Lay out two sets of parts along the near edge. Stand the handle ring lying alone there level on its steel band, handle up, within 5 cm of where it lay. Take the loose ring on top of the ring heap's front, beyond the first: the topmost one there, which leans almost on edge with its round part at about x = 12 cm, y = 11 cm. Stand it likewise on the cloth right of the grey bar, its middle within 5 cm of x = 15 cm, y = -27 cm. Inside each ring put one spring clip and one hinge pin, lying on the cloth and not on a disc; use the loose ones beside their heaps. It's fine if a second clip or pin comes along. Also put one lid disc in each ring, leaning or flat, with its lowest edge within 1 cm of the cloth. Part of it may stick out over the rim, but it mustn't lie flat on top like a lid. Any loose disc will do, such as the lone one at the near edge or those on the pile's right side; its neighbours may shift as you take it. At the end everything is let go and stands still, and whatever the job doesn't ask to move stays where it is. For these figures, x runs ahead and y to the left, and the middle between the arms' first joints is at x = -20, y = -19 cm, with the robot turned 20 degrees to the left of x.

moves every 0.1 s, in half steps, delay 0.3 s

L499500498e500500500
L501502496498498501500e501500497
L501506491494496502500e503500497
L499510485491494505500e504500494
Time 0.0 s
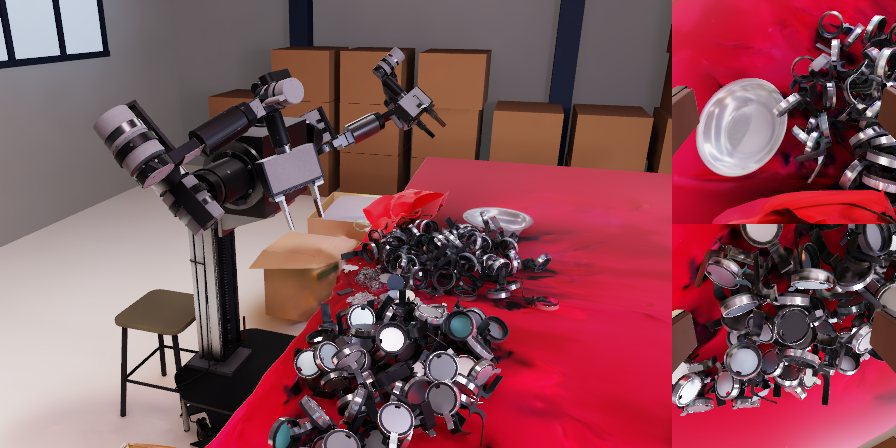C521 R485625580528595491583480552074e413575523 L594609780572564473442533425075e562598872

L498514482489492506500e506500492
L498516477487492507500e507500489
L499520473486490507500e508500487
L498524471484488508500e509498484
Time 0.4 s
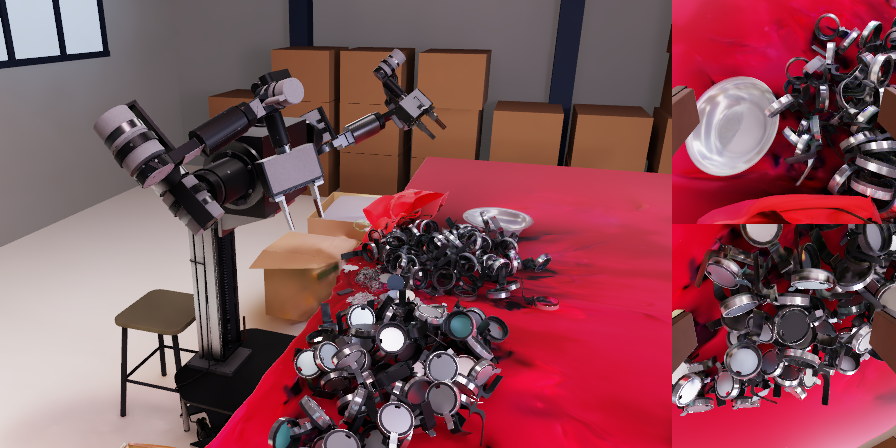C521 R485625580528595491583480552074e413575523 L594611777571565473445528421075e562598871

L497526467483488510500e509500484
L494528464481486511500e510498481
L493532462479484512500e510500480
L492534460478484514500e512500479
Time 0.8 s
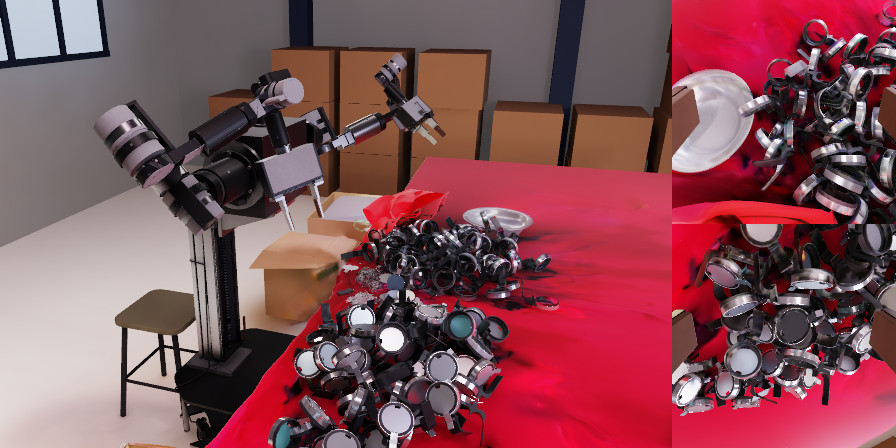C521 R485625580528595491583480552074e413575523 L594616771569566471450514414075e564598868

L490538461478484516500e512500479
L488540460476482517500e513500476
L485542459476480517500e514502474
L483544457476480517500e513502472
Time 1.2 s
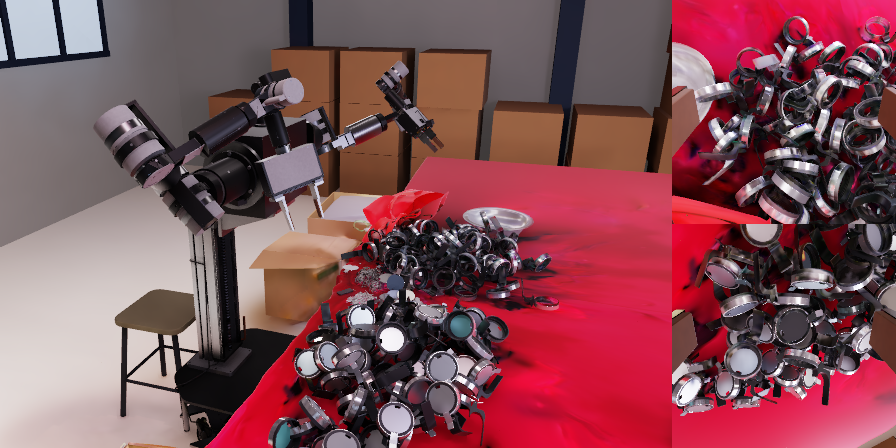C521 R485625580528595491583480552074e413575523 L592623763566567468461494408074e567597863

L480544456475480519500e511502473
L479546459476480521500e511502473
L477548459476480521500e511504473
L475550460478478523500e513504470
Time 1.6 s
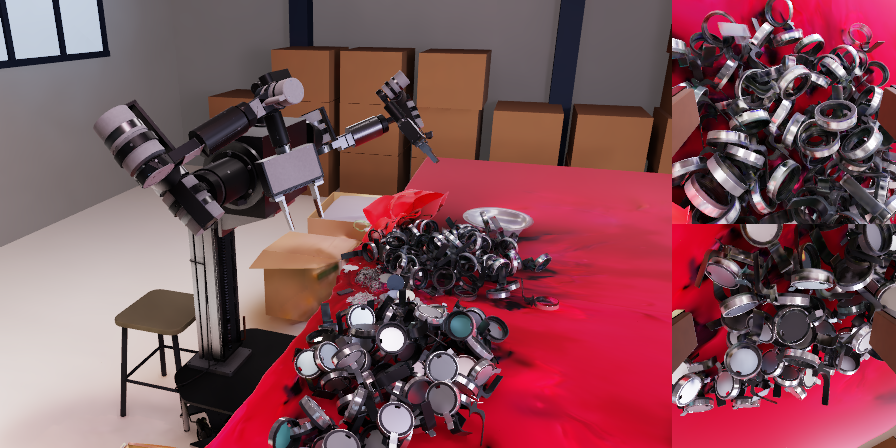C521 R485625580528595491583480552074e413575523 L589632753562570464478471407074e569598857

L474550463478478523500e512504468
L470550464478478523500e511506473
L469550466479478524500e511504471
L467550467479478524500e510506473
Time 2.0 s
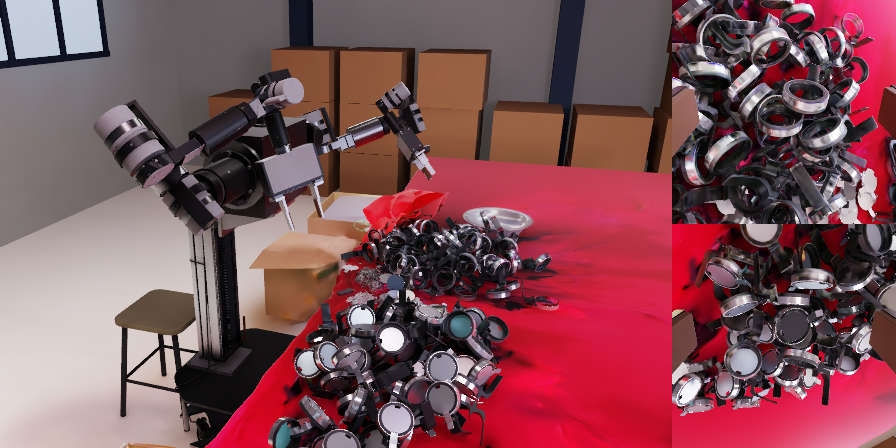C521 R485625580528595491583480552074e413575523 L584643744556573461501452412074e572598851

L467550472481478524500e509506471
L467548472483480525500e509506471
L465546474485480524500e509506471
L465544479487478522500e509506471
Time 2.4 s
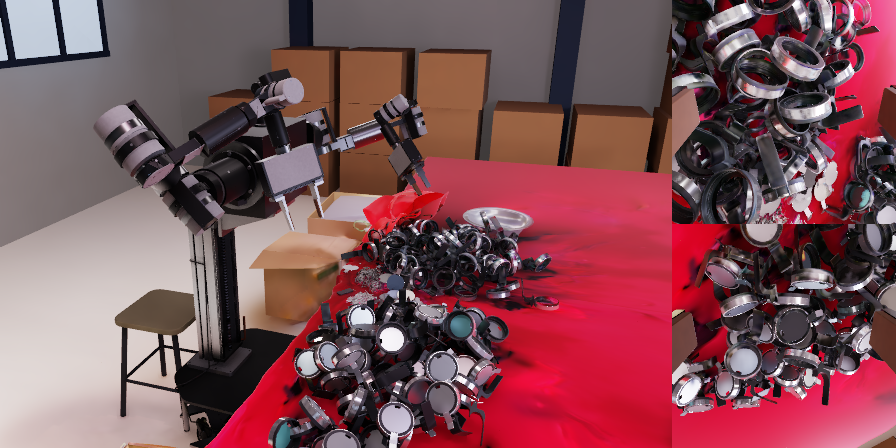C521 R485625580528595491583480552074e413575523 L577654736549576457526441424074e574600845

L465540480487480522500e508506474
L466538482487482522500e505506479
L469538484490482520500e505504477
L467536484490484520500e501478478
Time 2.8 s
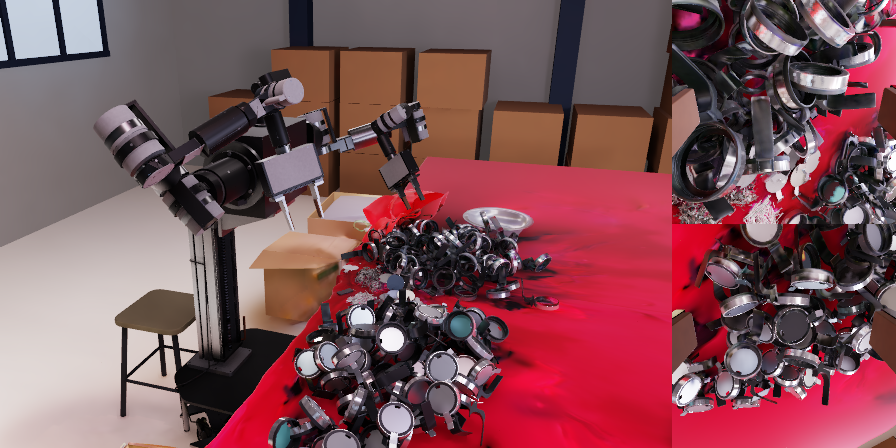C521 R485625580528595491583480552074e413575523 L569664731542579456548439437074e576602839

L473530489492484518500e498474484
L473528489493486517500e495448485
L478522493494488513500e493436487
L481520494495490510500e492430490
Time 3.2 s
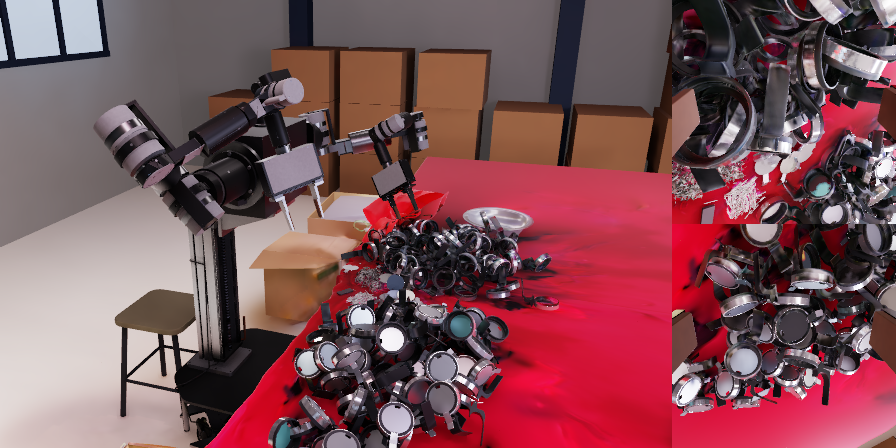C521 R485625580528595491583480552074e413575523 L562672728536581454566443450074e578610834

L481518494497492510500e488400491
L488510496498494507500e488382496
L493504498e488374502
Le487376505
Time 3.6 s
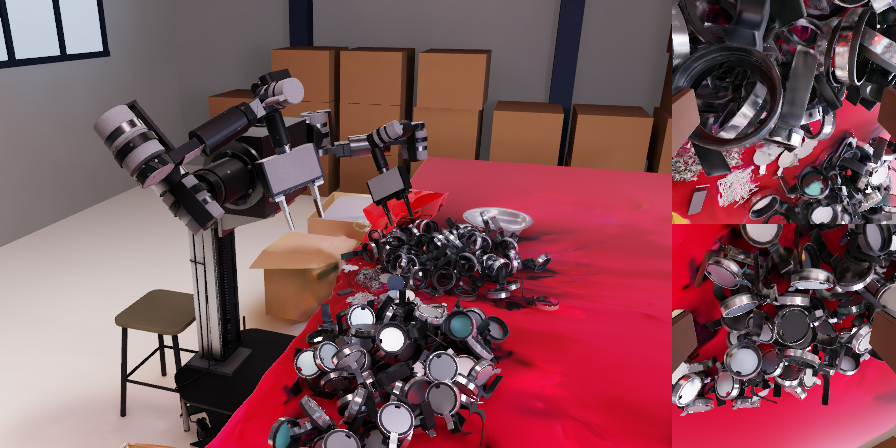C521 R485625580528595491583480552074e413575523 L558677726532583454575448459074e579618831

Le487372505
Le487368505
Le487368505
Le487370505
